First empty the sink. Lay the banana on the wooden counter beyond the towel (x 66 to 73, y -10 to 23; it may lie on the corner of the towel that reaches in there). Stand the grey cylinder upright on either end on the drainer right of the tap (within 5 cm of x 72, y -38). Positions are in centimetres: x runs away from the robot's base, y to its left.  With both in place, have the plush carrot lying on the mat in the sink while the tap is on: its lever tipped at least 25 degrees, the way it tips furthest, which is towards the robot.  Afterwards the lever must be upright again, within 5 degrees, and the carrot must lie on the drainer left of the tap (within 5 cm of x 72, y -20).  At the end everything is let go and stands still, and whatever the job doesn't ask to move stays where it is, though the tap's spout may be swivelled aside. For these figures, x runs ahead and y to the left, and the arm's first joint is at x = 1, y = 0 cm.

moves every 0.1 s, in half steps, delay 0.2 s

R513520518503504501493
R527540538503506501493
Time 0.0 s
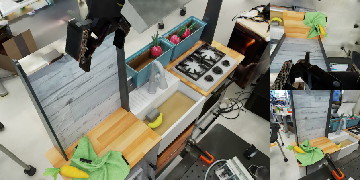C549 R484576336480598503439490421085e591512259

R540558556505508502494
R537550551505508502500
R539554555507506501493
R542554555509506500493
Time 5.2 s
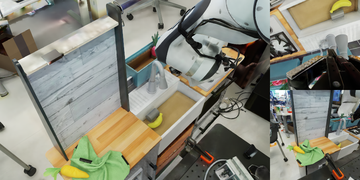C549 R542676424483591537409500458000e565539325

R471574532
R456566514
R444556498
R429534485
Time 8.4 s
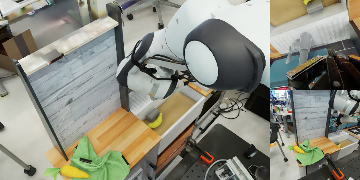C549 R511692424483591538409501458000e545556328

R565564460496486497525
R565572469492474493525
R545548483494474492523
R531552492493468490540
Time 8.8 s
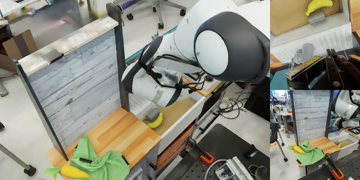C549 R518700419482592535409499457007e550558332

R517560494489460490533
R512572501486452489540
R517580508485452487540
R514564511489462490536
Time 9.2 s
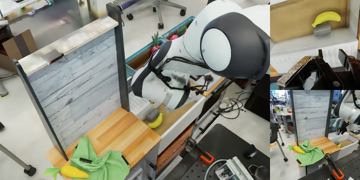C549 R523708417482594529415500448037e554562336

R507558514495474494531
R498550514500482496523
R493546512501486497514
R494542510501488497506
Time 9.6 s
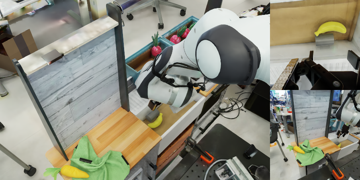C549 R526719417483597518425499434075e554570339

R496534511501490497500
R499528512502490499500
R499522512502490499500
R498520510502490499500
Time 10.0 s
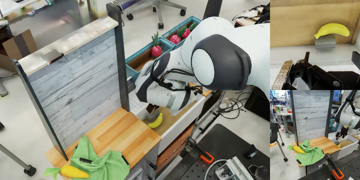C549 R525725418483597517426499433085e554575340

R500520509502492499500
R501518506502492499500
R501512506502492499500
R501506506502492499500
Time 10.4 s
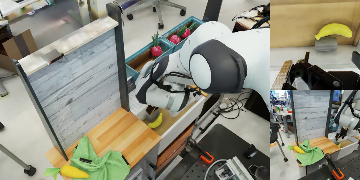C549 R525728419483597517427499432085e553578341

R501502506502492499500
R502500504502492499500
R502498504502492499500
R504500503500494500500
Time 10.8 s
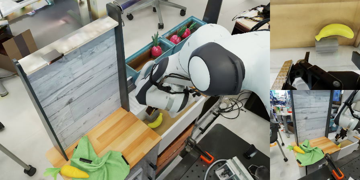C549 R524730419483597517427499432085e553580341

hold
hold
hold
R496500497
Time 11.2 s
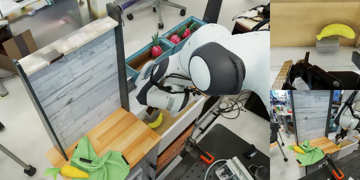C549 R525729419483597517429500430085e554580341

R494500496
R494500496
R495500498
R500500500
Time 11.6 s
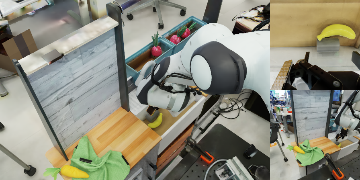C549 R525729420483597517429500430085e554580341

R500500500
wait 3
R494528505
R487556510
R481584516
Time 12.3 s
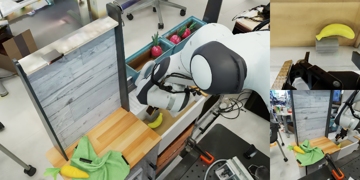C549 R525730419482597517429499430085e554581341

R484576517
R483576519
R481570520
R483552519
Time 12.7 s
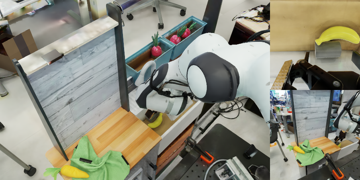C549 R524737420482597516430498429085e554588342

R485536516
R489520514
R492508511
R493502508
